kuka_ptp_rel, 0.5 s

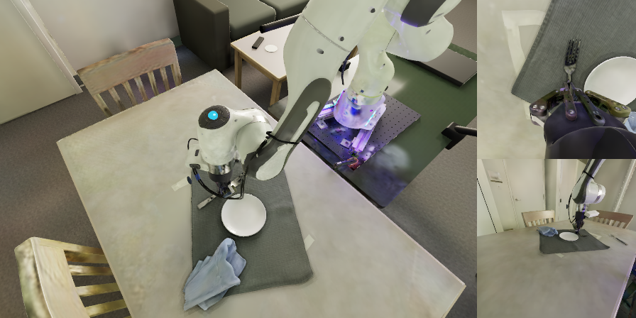R joints 15 37 -19 -117 24 151 -23, 583 -57 19, 0 0 -100, 0 100 0, 9. Camera 762 260 736, -34 -44 -83, -79 61 0

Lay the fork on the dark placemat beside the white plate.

PTP_REL {A1 0.02, A2 0.24, A3 -0.06, A4 0.36, A5 0.22, A6 -0.15, A7 -0.15}
GRIP(23.6)
